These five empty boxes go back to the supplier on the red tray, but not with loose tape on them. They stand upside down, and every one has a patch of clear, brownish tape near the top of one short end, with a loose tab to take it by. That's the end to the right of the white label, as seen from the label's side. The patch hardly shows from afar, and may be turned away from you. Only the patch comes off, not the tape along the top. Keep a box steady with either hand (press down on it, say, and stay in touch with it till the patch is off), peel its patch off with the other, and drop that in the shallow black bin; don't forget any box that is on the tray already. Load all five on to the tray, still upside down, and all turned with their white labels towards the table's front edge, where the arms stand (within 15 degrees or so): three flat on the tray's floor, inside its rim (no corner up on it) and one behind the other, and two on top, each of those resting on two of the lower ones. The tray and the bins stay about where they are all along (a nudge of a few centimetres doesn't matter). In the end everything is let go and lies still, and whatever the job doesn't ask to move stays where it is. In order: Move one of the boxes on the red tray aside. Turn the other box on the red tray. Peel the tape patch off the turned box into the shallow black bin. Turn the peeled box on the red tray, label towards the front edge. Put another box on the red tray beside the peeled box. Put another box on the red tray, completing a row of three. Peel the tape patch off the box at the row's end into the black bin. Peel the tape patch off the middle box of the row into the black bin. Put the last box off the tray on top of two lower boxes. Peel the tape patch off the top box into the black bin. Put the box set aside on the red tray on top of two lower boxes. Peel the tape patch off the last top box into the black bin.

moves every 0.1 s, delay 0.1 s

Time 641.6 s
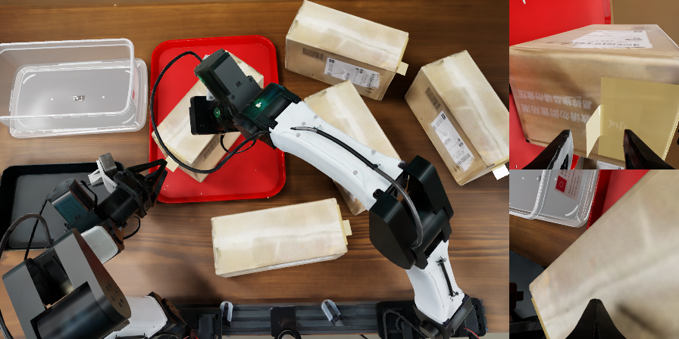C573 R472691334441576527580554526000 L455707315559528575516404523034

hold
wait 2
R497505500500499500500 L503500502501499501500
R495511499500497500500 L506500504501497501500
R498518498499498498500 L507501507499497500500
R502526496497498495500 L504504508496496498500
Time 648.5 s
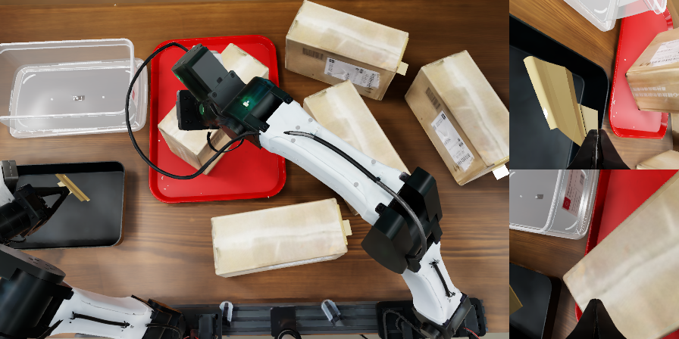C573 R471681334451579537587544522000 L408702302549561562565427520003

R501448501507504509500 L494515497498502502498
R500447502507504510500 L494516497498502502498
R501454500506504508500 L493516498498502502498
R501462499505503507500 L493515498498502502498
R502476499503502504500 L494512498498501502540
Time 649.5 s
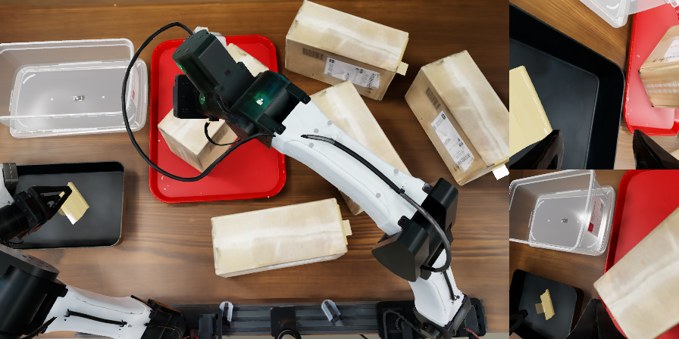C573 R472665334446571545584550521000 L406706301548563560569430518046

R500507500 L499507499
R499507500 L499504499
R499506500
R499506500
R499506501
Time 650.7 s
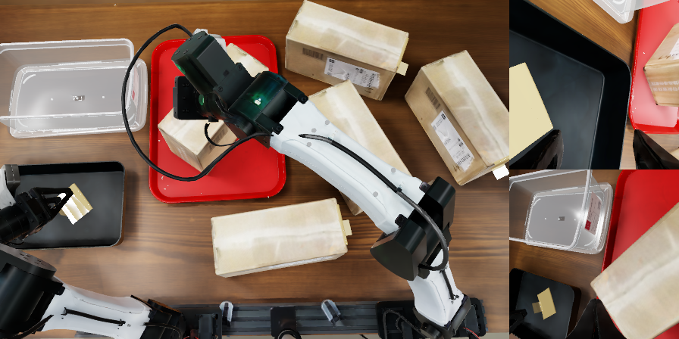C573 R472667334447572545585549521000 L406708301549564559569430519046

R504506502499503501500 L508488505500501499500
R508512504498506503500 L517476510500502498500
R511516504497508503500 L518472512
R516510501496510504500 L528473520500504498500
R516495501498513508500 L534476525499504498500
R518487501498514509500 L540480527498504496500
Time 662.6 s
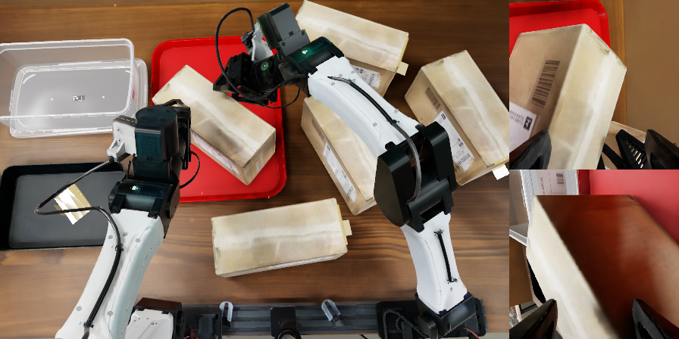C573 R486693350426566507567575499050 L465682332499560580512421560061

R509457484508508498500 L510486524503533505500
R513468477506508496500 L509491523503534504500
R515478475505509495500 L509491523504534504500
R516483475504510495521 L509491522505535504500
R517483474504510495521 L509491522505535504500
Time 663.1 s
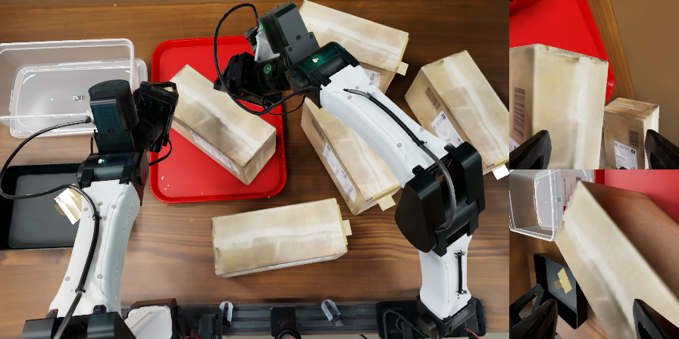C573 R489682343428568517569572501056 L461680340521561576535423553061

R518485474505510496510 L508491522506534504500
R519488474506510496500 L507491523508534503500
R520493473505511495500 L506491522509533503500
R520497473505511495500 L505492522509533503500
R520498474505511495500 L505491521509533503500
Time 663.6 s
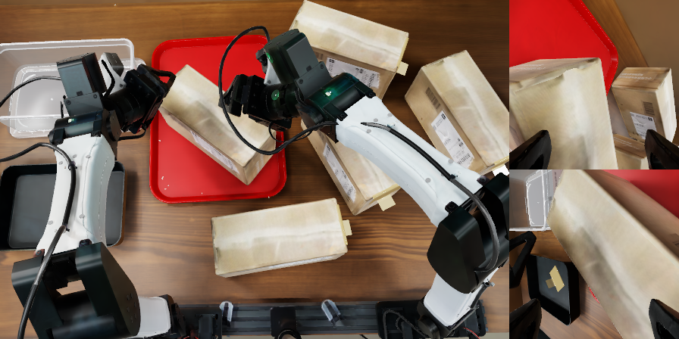C573 R494680332434570525573569499071 L459682347543564564555425537061

R521498475504511495500 L504491521510533503500
R520498477504511495500 L503491520512532502500
R519499480504511496500 L502492519512530502500
R516499485504509497500 L503491517512524501500
R515501488504509497500 L503494516512520500500
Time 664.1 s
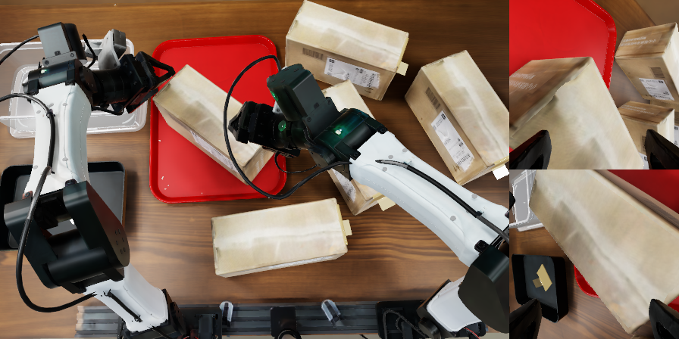C573 R498681322440573533577564496071 L458683352560565546567427515061

R514502490503508497500 L503496514510517499500
R513502489503507498500 L502498513508515499500
R512500491503507499500 L502500512507513499500
R511499492503506499500 L502499511507511498500
R511499492503506499500 L502499511506510498500
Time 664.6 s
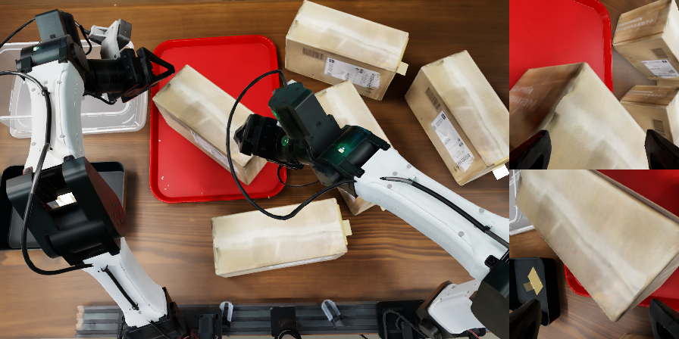C573 R501684319444574537578562494071 L458684354566565538571429499061

R511500492503506499500 L502500511505510497500
R511500491502506499500 L502501511505510497500
R510498494502506499500 L502500510505508497500
R509497496502505500500 L502498509505505497500
R508496497502504500500 L503496508505503496500
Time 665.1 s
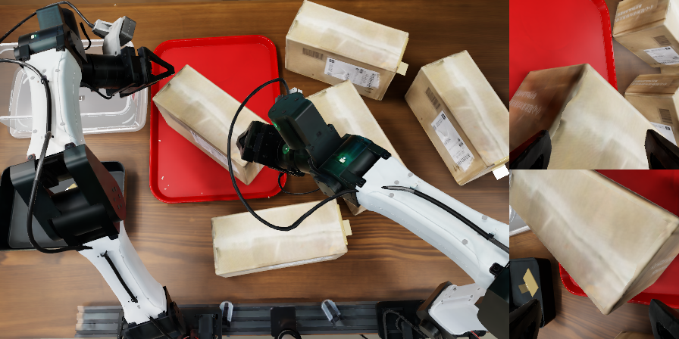C573 R502685317446575538579561492071 L457685355569565532571430491061

R508497497502504500500 L503496507503502496500
R508496497502504500500 L503496507503501495500
R507496497502504500500 L503498506502501496500
R505496498502503500500 L502500503501500497500
R503498499 L501500503
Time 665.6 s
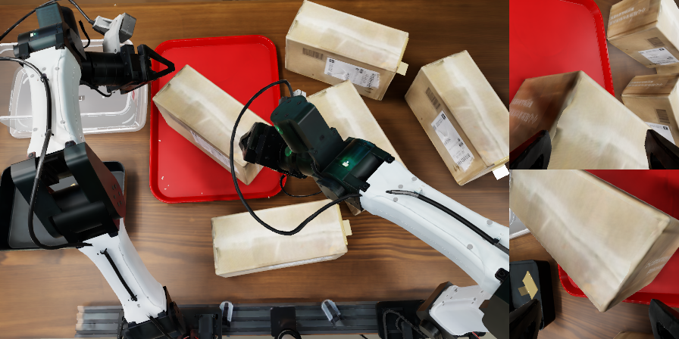C573 R503684316447575541579561491071 L458685356571563532569429487061

R502501500
hold
hold
hold
hold
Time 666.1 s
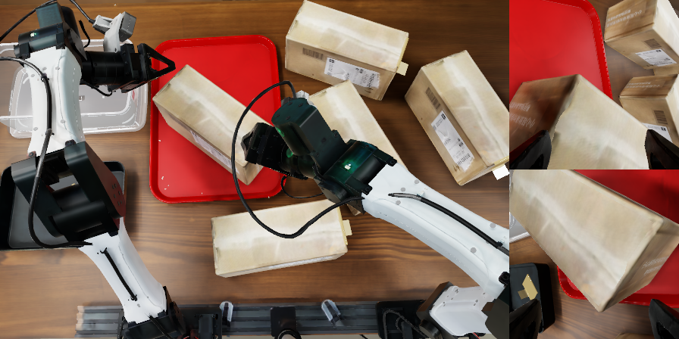C573 R504684316448574542579560491071 L458684357572561533568428486061

hold
R496514503499499500500 L503515502498500501500
R492528507498499499500 L506528505
R491541509496499498500 L510540504496501501500
R494552505494499496500 L510548497493501500500
R499554501495499496500 L510549493493501500500
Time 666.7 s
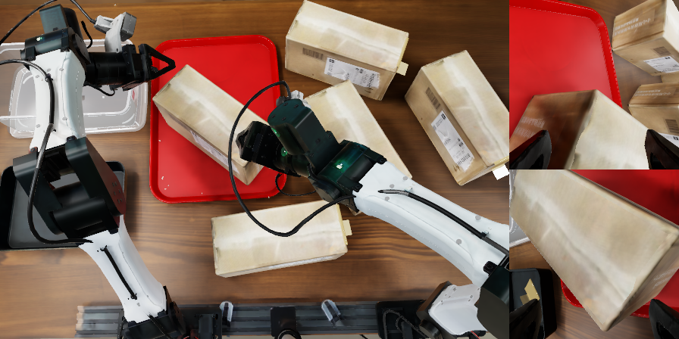C573 R501689319447572544578562492071 L457690361571561536569429484061

R495534504496499497500 L514530488495501500500
R490517508497499498500 L519510484497502501500
R482500511500498502500 L528498481496503498500
R476485514503497507500 L534489479496505495500
R475475512504497509500 L538489478495506493500
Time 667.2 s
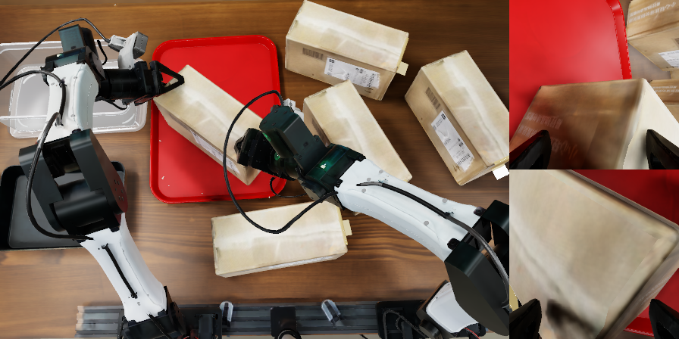C573 R499698321448575542579560491071 L460701358572561533567427488061

R476471511505496509500 L538491479495507490500
R478459508505495509500 L533473483497506492500
R481448505504493508500 L529455487499505494500
R481437502505487509500 L526445481498502493500
R480427501507481511500 L524439477499499492500
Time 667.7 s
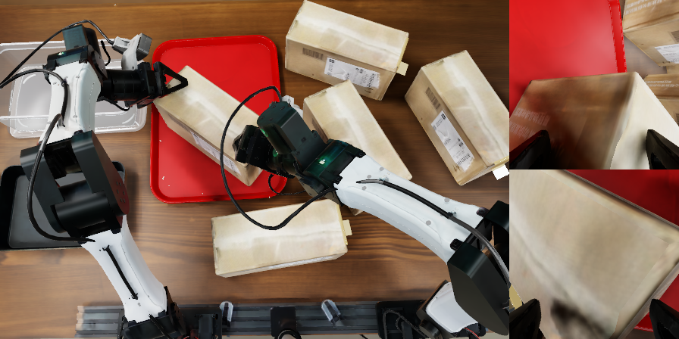C573 R499696320449576540580559489072 L461698356572562531567427490062

R482439500507474511500 L519448470500495492500
R483454499508469512500 L514462463500492492500
R486468498507465511500 L514479454497490491500
R487474496506463511500 L516487450495490490500
R486474497507462512500 L517488449495490490500
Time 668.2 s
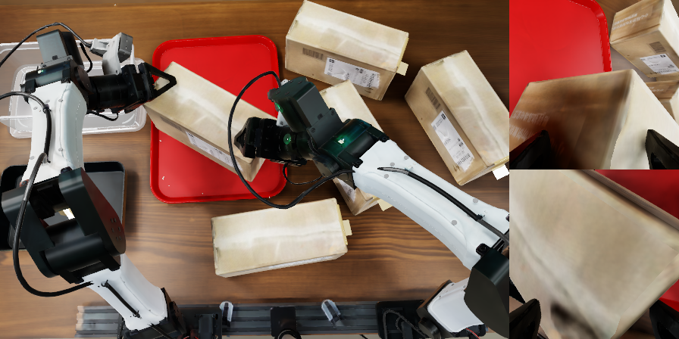C573 R501686319439575526579561507072 L458687348566561544569428494062

R483476498507461513500 L517487449496489490500
R482482497506460513500 L519492449496490490500
R481487498506460514500 L520497449497491490500
R483500499504467512500 L519508457497493492500
R485511499503474510500 L517517465497494493500
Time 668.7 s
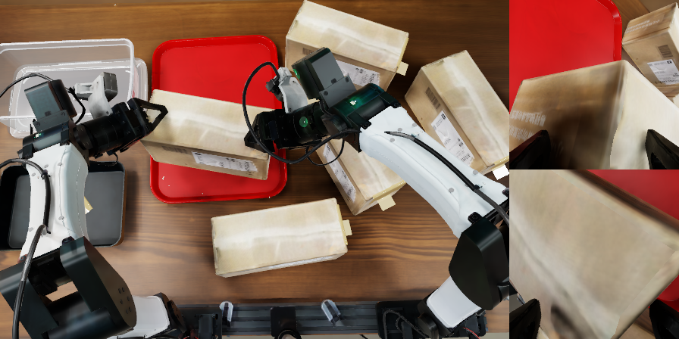C573 R505687320434575504572562532072 L454687332555561557569429509062

R489519498501480508500 L515522471498496495500
R490520499500487507500 L514526477497498495500
R491519501499491507500 L513525483497499495500
R492518500498494506500 L511522487497501496500
R495513497496495504500 L509511490498501497500
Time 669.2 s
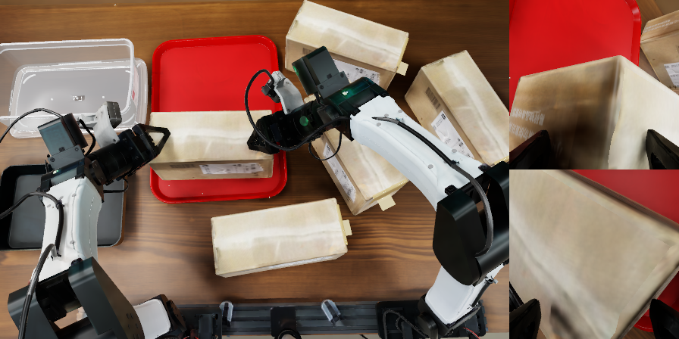C573 R505696323434575499567560543072 L454697326550562561569429516062

R497506495496496503500 L505503494500501499500
R496502496497496504500 L505499495
R500502497497497503500 L502499495500500500500
R503502499497498502500 L499498496499499501500
R505501499497498501500 L497498496
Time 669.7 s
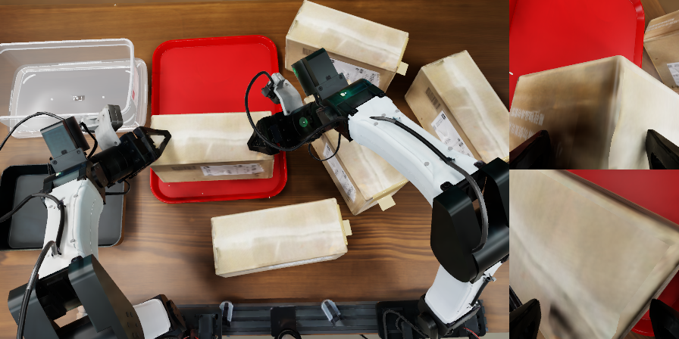C573 R505697323434575499567560544072 L454698325550562561568429516062

R503501498497498502500 L497497497
R504499499499498502500 L495495498
R506497499499497503500 L494493499
R508495498500497503500 L492492499501500500500
R507494498500497503500 L493493499
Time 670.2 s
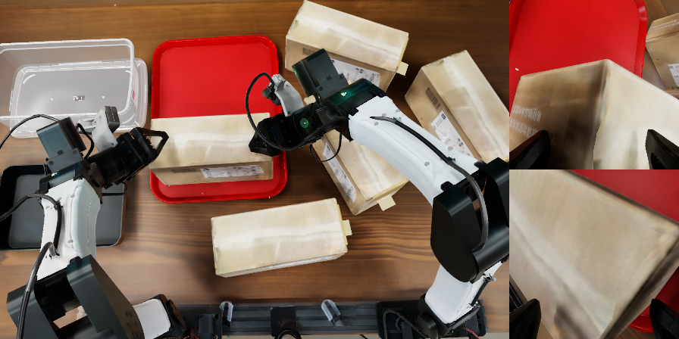C573 R506698323435576498568559544072 L452698325550563560567429519062

R505494498500497503500 L497495499
R503493498500498503500 L500497499
R503494498499498503500 L501497499
R503494498499498503500 L500497499
R503494499499498503500 L500497499
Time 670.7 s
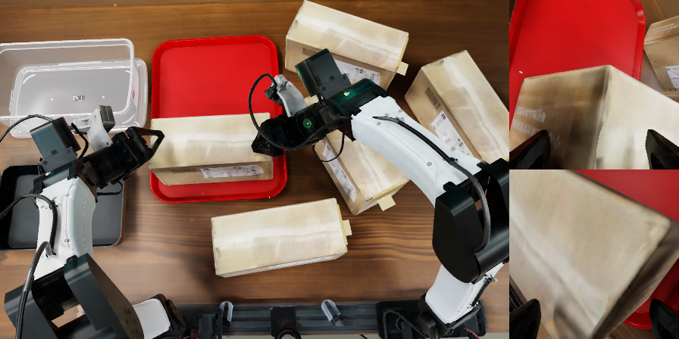C573 R507698322435576497567559544072 L451697325550562561567428519062

R501494500500498503500 L500497500
R499495500500499503500 L500498500
R499496499 L500498500
R499497500
hold
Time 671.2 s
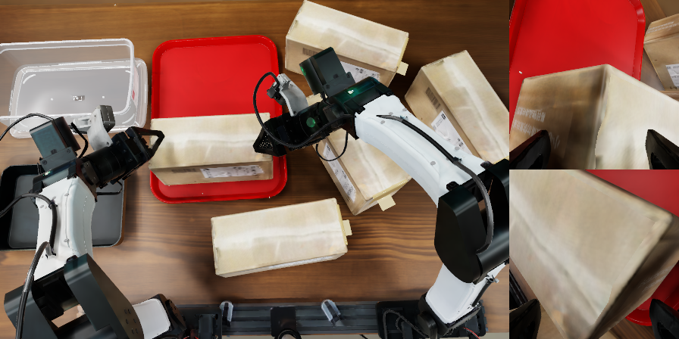C573 R508696322433574496565561545072 L451697325550562560567428518062

hold
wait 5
R502483508502506500500 L503483500502501501500
R504464514504512500500 L506467501503502501500
R512461519504518500500 L508456507504502502500
R519463523503522499500 L510455512504502502500
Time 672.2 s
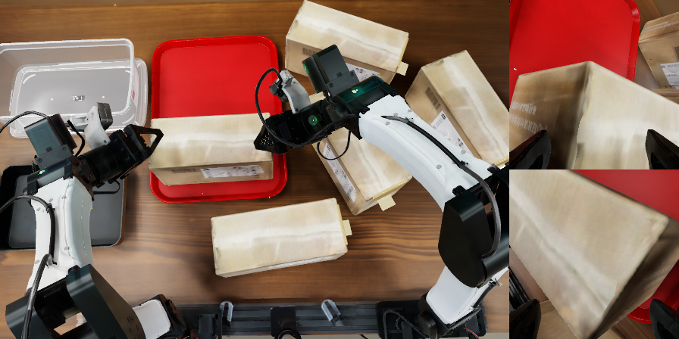C573 R508692323432574500566561543072 L452690324550562560567428518062

R519477520501519499500 L511470510
R521484522500519499500 L517486516500501499494
R523484524500520499500 L524496524498500499494
R524484523500520499500 L526499527498500498500
R527486523500520499500 L526504530496499497500
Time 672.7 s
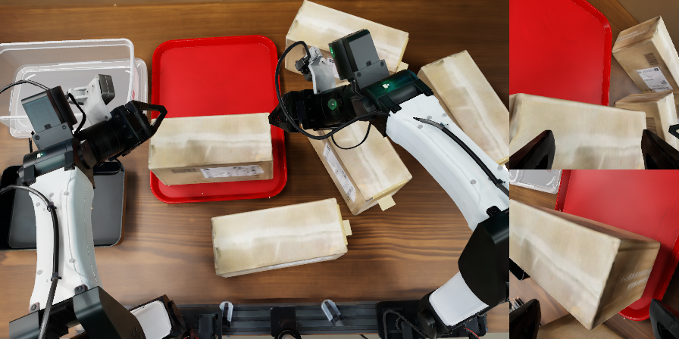C573 R517682330433573516574561528072 L458677331552558563570429509056

R529490523500521499500 L527509530495498497500
R529495522499520498500 L528510529495498497500
R530500522499521498500 L529512530496498497500
R532504522498522498500 L529514532496498498500
R531506521498521498500 L528516529495498498500
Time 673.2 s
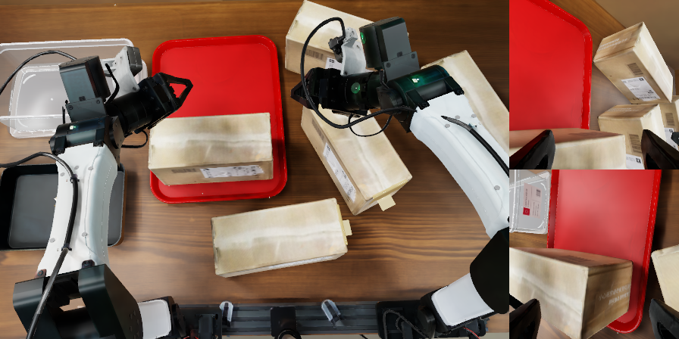C573 R527678339438572532578562511072 L469676343555556562568427506056

R533509522497522498500 L529517529495498498500
R534511522497522498500 L529515531496498498500
R533512521496521498500 L529515530497498498500
R534509523497522498500 L530516530497498499500
R533507526498522499500 L531517531496498499500
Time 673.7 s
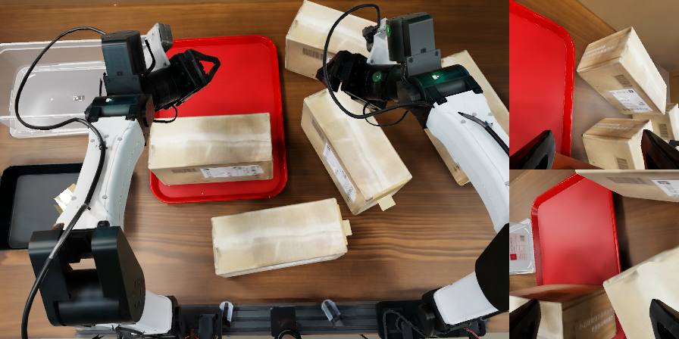C573 R539679347448572545578562491072 L481677354557554562566425505056

R532507527499521499500 L529517531497498499500
R533507527498522498500 L530518531497498499500
R533508528498522498500 L531518531497498499500
R532508528498522499500 L531518530497499499500
R534507529499523499500 L531519530497499499500
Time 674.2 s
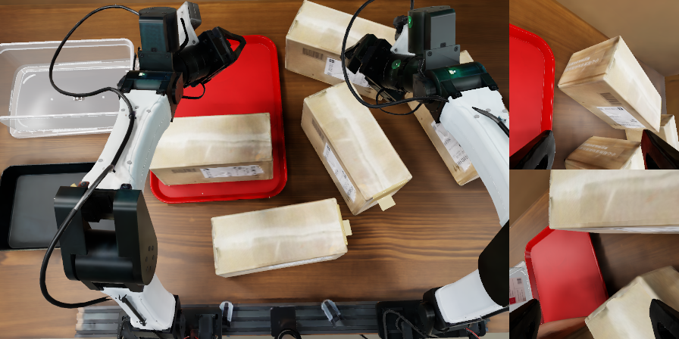C573 R551679355459572556573562473072 L493679366559553561565424503056

R535506529498523499500 L532520531497499499500
R533506527498522499500 L530520529497499499500
R534507527498522499500 L532521529497499499500
R535508526498523499500 L532522530497499500500
R533507525499522499500 L531522528496499500500
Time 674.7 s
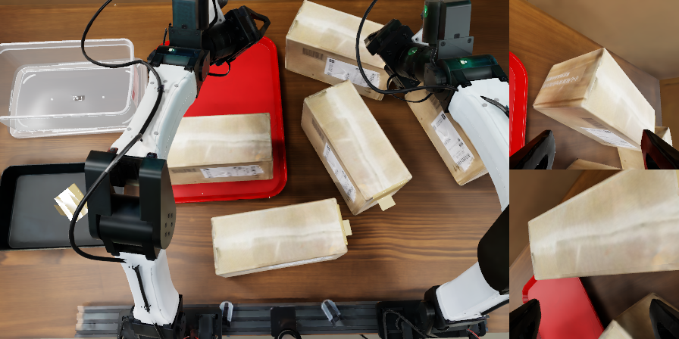C573 R563680363473573563565562456072 L505680378561551561564423501056

R532508524499521499500 L529524525496499500500
R528508522499519499500 L526524523496499500500
R526508521499518499500 L523524520496499500500
R522508518499516499500 L521524516496499500500
R519506516500513499500 L518524512496499500500
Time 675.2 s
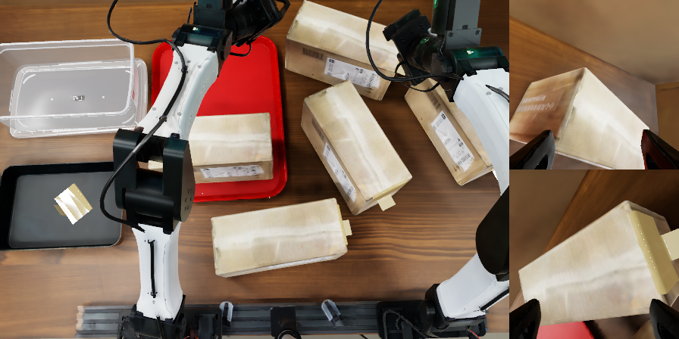C573 R572682369486574566554562443072 L514680388562549560562422499056

R516507514500512498500 L516524510496499501500
R515508513500510498500 L514524509495499501500
R513509512499510498500 L514524508496499501500
R513509512499509498500 L513525508496499501500
R513509512499509498500 L513526507496499501500
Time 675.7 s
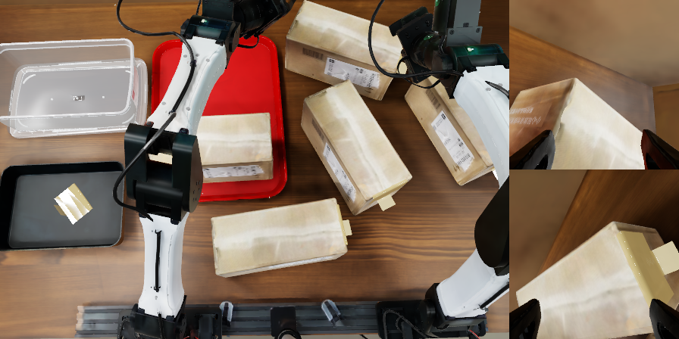C573 R575683371491574567549562438072 L518680392563549560562421499056

R513509511499509499500 L514526507495499501500
R512508510500508499500 L512526505495499501500
R510506510500507498500 L511525503496499501500
R508506508500505498500 L509525501496499501500
R507507507499505498500 L508525501496499501500
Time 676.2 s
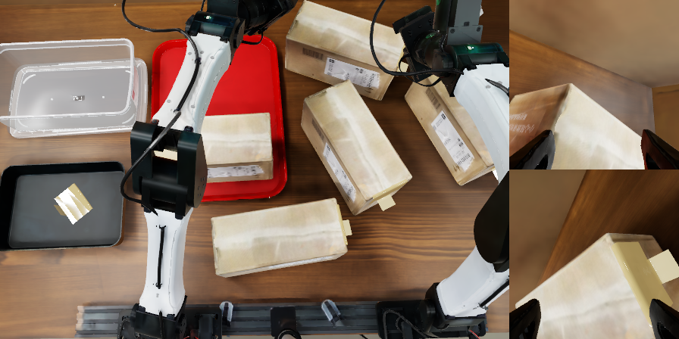C573 R577684372494574567546562436072 L519681394564548560561421499056

R506507507499504498500 L508525501496499501500
R506507507499504498500 L508525501496499501500
R505505506499504498500 L507522501496499501500
R504502504500503499500 L504515500497499501500
R502499502 L500505501
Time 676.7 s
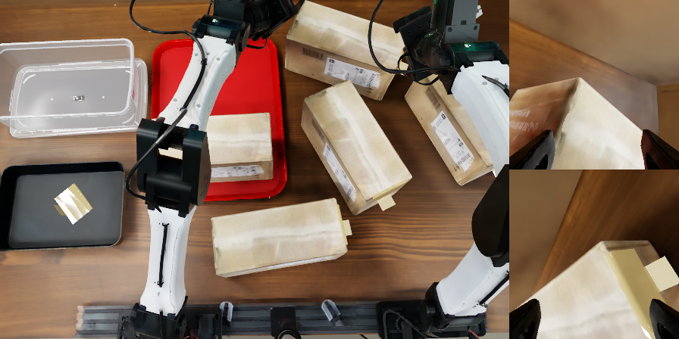C573 R579686373497575566545560434072 L522686394563551558562422502056

L498498501
L499498501
L499498500
L499497500
L499498500
L499498500
L499497500
L499498500
L499498501
L499498500
L499498500
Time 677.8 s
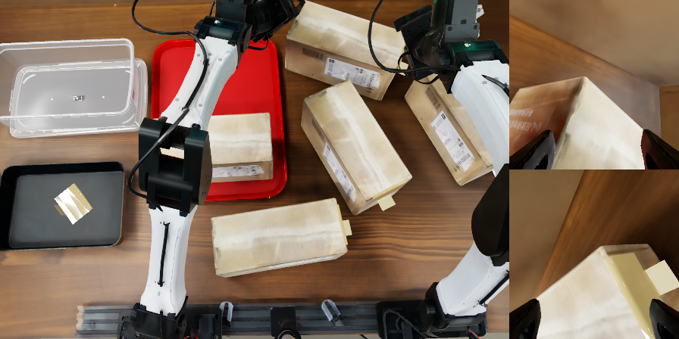C573 R579686374499575567544560433072 L522687394563552559562422502056

hold
hold
R499515502499499500500 L502508505
R499530503497499501500 L505516511501500500500
R499544501494498501500 L507524514501501499500
R498552495492498501500 L506541508499501500500
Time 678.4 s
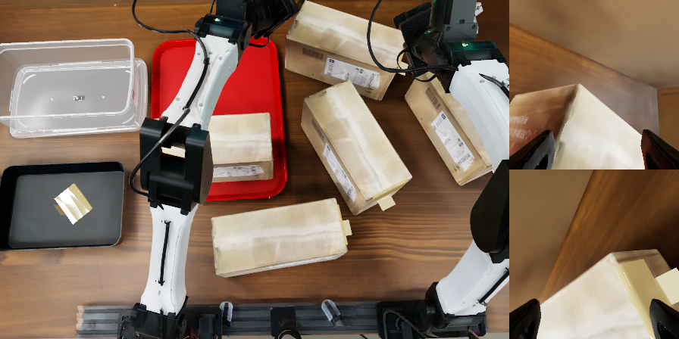C573 R579687377499572569544563435072 L522687396563550560562421501056

R497551491493498500500 L503551501496501501500
R497541490494499500500 L501547496495500501500
R492526493495499500500 L506531492496500501500
R487515497496499500500 L512515490498500501500
R480510499497496502500 L522511485497503499500
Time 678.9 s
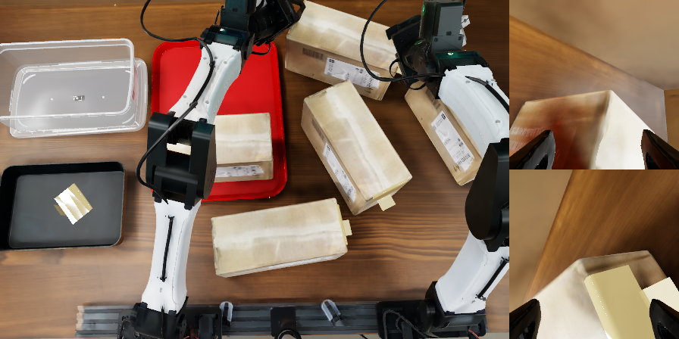C573 R579697378498574568544561434072 L523696398563549560562421500056

R472505501499494504500 L530508480497507498500
R471501499500493505500 L532504479497510496500
R468499497500491507500 L534502477496512495500
R472484497500493506500 L530483479498511495500
R476468497500494505500 L527463482499510496500
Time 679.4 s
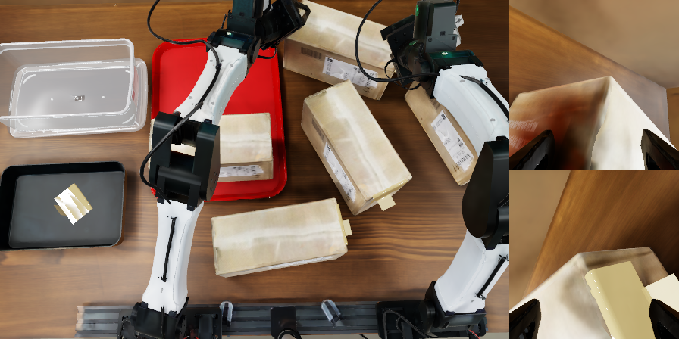C573 R577698378498574567545561434072 L526698397563550560562422501056

R470461501500493505500 L522457484499511495500
R464456507501492505500 L519451489501512494500
R451465513502490505500 L506462493502513494500
R440479518502488506500 L496476497502513494500
R439497515500488506500 L496496495500514494500
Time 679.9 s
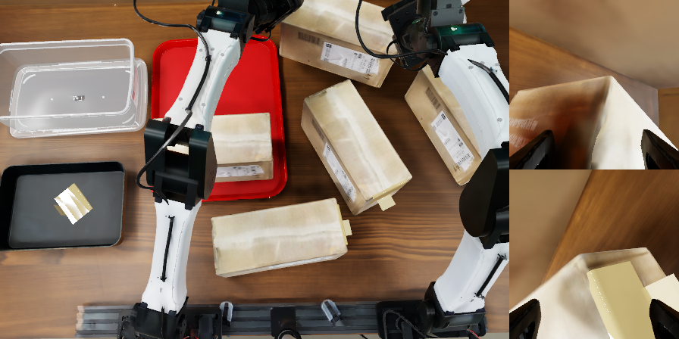C573 R573685381497575566547560435072 L521683398562551559562422501056

R437507510498488506500 L496509493498514495500
R437505509498488506500 L496512491497514495500
R434499510499487506500 L494508491498514495500
R441496507500488506500 L502503490500514494500
R439497503500487506500 L501500486500514494500
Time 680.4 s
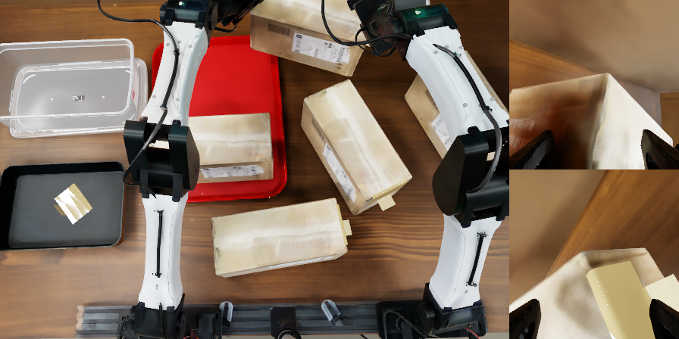C573 R557686388491576565552559438072 L505683402563551559562422501056

R436498500499486506500 L499499482499515494500
R430499499498485507500 L493498479499514494500
R437500497499486507500 L501496480499514494500
R436499492499485507500 L500492476501513493500
R434499488498484507500 L500483473504514493500
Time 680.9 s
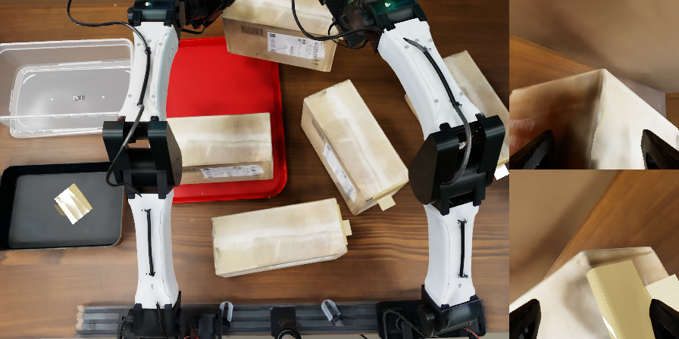C573 R543686391485576564557559443072 L491687401563552558562422502056

R428498486498482507500 L494480469504514493500
R436500485498484507500 L503472474506513493500
R437500479498483507500 L504467471507513493500
R439498474498483506500 L505468465506513493500
R435496470499482507500 L501470460506513493500
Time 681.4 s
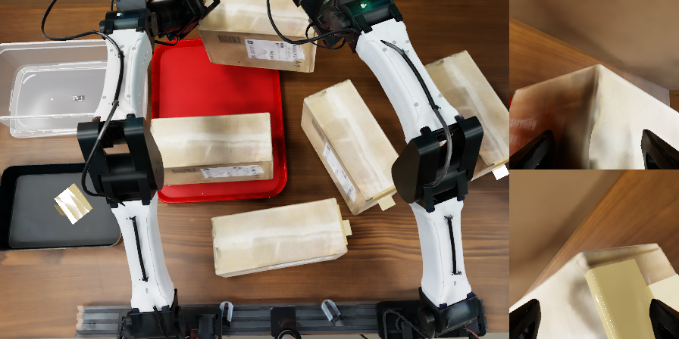C573 R531685390479575563561560448072 L478689396563552557562422502056

R440496472499483507500 L507470467506513493500
R442497466498483506500 L508472464506513493500
R446495461497483506500 L510475459506513493500
R444491456498482506500 L507476453505513492500
R448482461500483507500 L511474463506512492500
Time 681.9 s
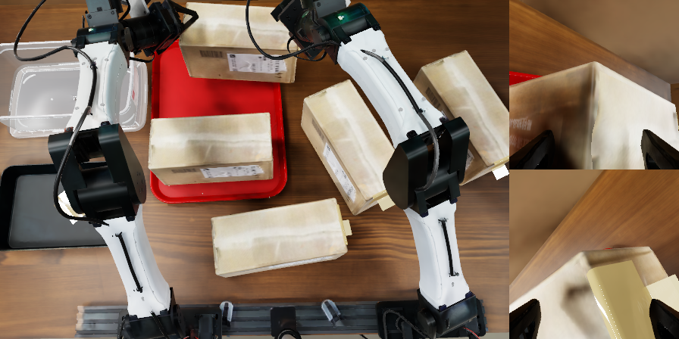C573 R520690385475576559565559452072 L467688386563552557563422501056

R449476459501484508500 L511475462506512492500
R452476456501484508500 L512479456504512492500
R452477451500483508500 L510482450503512492500
R454478456500484508500 L513482458504511492500
R457481454501485507500 L513485458505511492500
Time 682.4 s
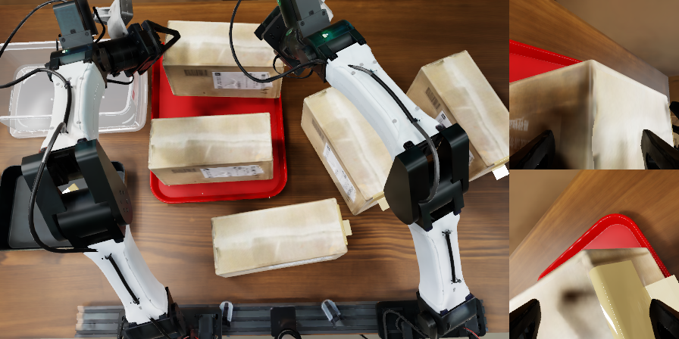C573 R512689376470577557569559457072 L459686373564551557562422500056

R460486451501486507500 L514489454505510492500
R460489445500486506500 L512492450505510492500
R466495447500488505500 L511498453505508494500
R473501450500490505500 L511504458505507495500
R481507453500492504500 L512512460503506496500
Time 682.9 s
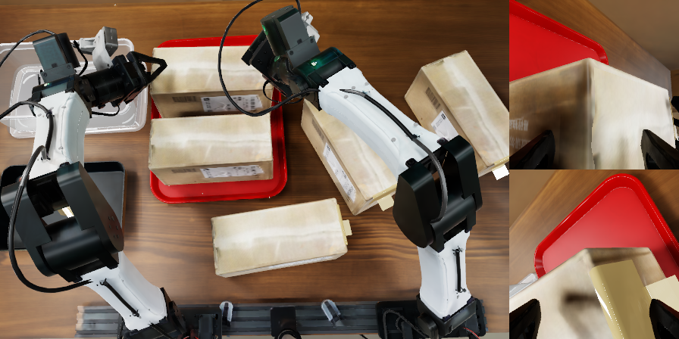C573 R506692364466576556572559463072 L453689358563551558563422501056

R484502463499493504500 L515507470502506495500
R488507473498495503500 L514510480502505494500
R491510482499496504500 L512511487502504494500
R494515483498497503500 L512515486500504494500
R495515482496497501500 L513511487499504493500
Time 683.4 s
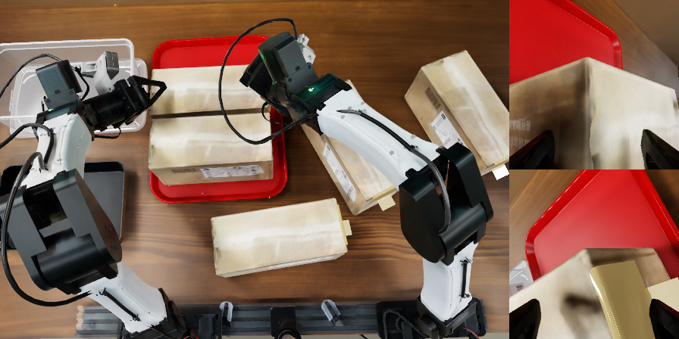C573 R505698358464574557572560466072 L452696352562552559564423501056

R498508484496498500500 L511503491500504495500
R500502487497499500500 L509500492501503496500
R505501489497500499500 L505498494500502497500
R509500489498500498500 L502497494500501498500
R510499490498501498500 L500496495
R510496492 L499496495
